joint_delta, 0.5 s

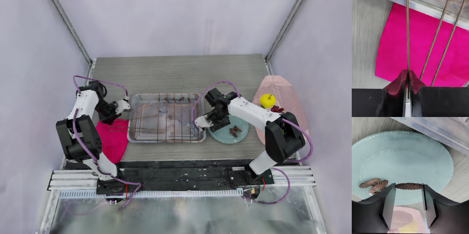R joints 29 91 61 -54 0 -85, 270 -193 68, 9 6 -99, 91 40 11, 42. L joints 10 98 73 -65 14 84, 296 350 81, 3 -25 -97, -96 -27 4, 2. Camera -154 37 941, 47 -1 -88, -5 -100 -1

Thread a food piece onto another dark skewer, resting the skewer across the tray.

R528410510577495462498 L552393493433610408498
